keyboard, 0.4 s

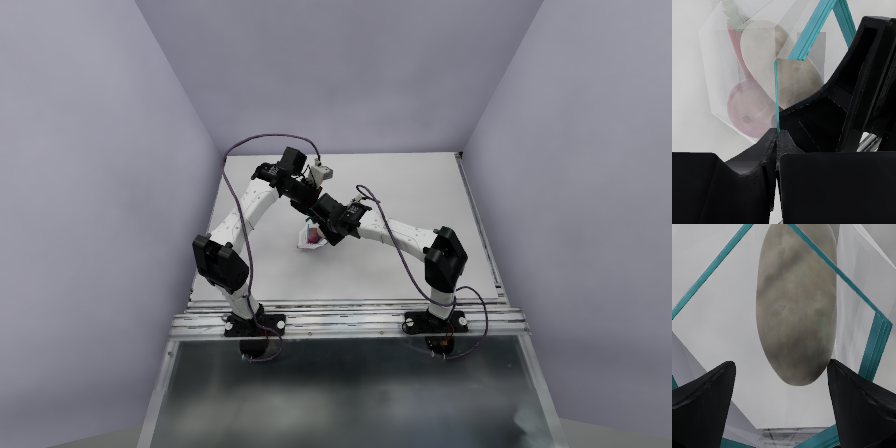R -64 799 442, -22 83 52, 60 53 -60, 65. L -92 739 472, 47 86 21, 69 -21 -69, 1. Camera 951, -2 87 50, 100 2 0

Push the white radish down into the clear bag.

R> d6 r4 s4 z3 L> x1
